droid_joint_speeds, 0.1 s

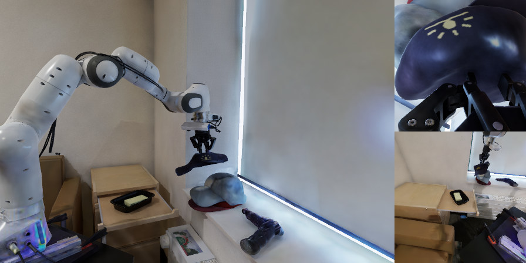R joints -32 33 10 -85 -4 125 -23, 677 -304 262, 13 -3 -99, 4 100 -3, 35. Camera -373 -812 524, 88 46 -13, 47 -88 2

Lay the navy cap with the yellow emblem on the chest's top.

[-0.02, -0.36, 0.05, -0.56, 0.11, 0.19, 0.01, 0.99]
